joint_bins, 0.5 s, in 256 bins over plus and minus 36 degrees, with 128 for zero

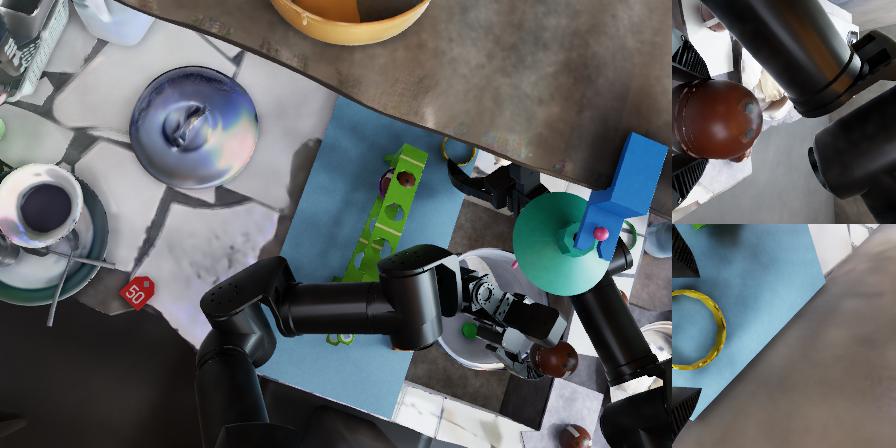R joints -58 -18 73 -57 -48 18 18, 633 34 239, 48 67 -57, 81 -58 0, 82. L joints -37 23 -52 -123 20 53 -49, 297 -164 395, -19 -85 -49, -98 21 1, 60. Camera 217 299 1380, 16 -7 -98, 33 -94 12

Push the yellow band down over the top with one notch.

126 147 129 159 133 117 136 211 128 128 128 128 128 128 128 50
